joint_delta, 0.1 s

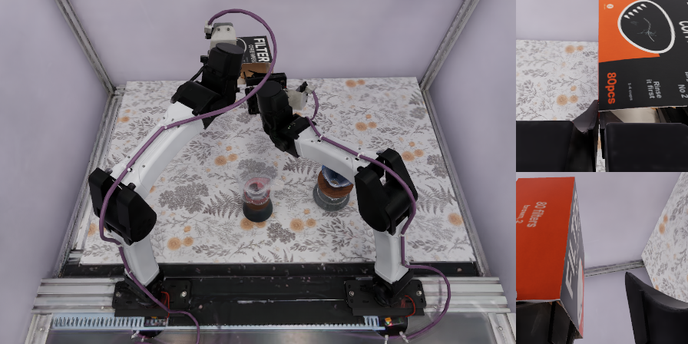R joints 40 114 91 10 30 97, 501 43 275, 97 15 -19, -19 -3 -98, 54. L joints -33 105 108 -31 -37 -13, 473 115 326, 93 12 -36, 10 -99 -7, 2. Camera -181 9 953, 51 2 -86, 0 -100 -2

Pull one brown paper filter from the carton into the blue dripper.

R517452451501518507499 L500498499511494499498
